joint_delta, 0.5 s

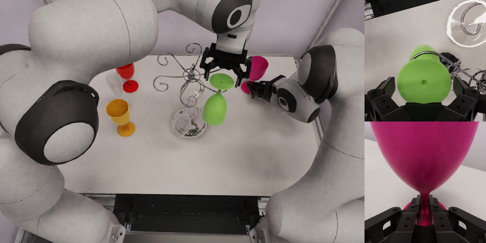R joints -6 36 -3 -124 129 127 153, 632 -287 33, 75 51 -41, 56 -83 0, 9. L joints -19 10 -27 -98 0 98 104, 397 -97 341, -17 6 -98, 26 97 2, 85. Camera -98 9 947, 50 2 -87, 3 -100 -1

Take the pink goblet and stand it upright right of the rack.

R501504499503492506503496 L501494503494494502504496
